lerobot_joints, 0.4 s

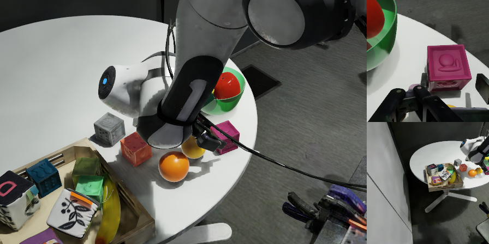R joints 4 46 -8 -104 -38 119 -32, 512 -170 49, -38 -62 -69, -85 52 0, 67. Camera 121 525 824, 42 -60 -68, -82 -57 0
{"j1.pos": 4.2, "j2.pos": 46.4, "j3.pos": -7.6, "j4.pos": -103.8, "j5.pos": -38.5, "j6.pos": 118.6, "j7.pos": -32.0, "grip.pos": 76}

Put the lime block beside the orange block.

{"j1.pos": 4.5, "j2.pos": 43.5, "j3.pos": -7.4, "j4.pos": -106.0, "j5.pos": -38.5, "j6.pos": 118.1, "j7.pos": -32.3, "grip.pos": 76}
